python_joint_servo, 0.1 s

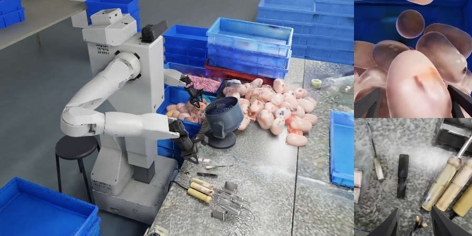R joints -54 -91 69 122 -104 -44 -25, 496 -389 128, 48 13 -87, 25 -97 0, 38. L joints -51 25 26 -122 28 43 10, 270 464 -105, 57 -1 -82, -1 -100 1, 77. Camera 805 -1510 1166, -28 78 -56, 94 34 0
right.servo_j([-0.943, -1.583, 1.201, 2.129, -1.820, -0.775, -0.434])
right.gripper.move(0.038)
left.servo_j([-0.897, 0.435, 0.459, -2.127, 0.488, 0.752, 0.181])
left.gripper.move(0.077)

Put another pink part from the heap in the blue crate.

right.servo_j([-0.942, -1.583, 1.201, 2.134, -1.828, -0.777, -0.443])
right.gripper.move(0.039)
left.servo_j([-0.937, 0.420, 0.516, -2.192, 0.499, 0.784, 0.197])
left.gripper.move(0.079)
